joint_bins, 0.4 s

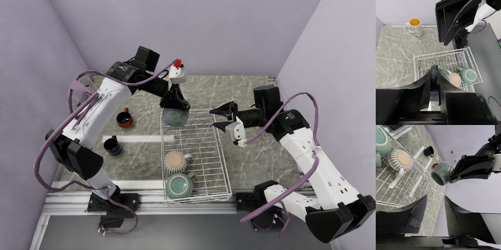R joints 18 63 65 -46 -60 -101, 227 -93 313, 5 94 -35, 50 28 82, 47. L joints -28 98 105 -60 60 43, 278 11 330, -13 -90 -41, -99 12 7, 15. Camera -119 10 854, 51 -2 -86, -1 -100 1

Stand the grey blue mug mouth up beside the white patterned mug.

128 127 126 129 128 129 138 128 128 130 127 129 130 0
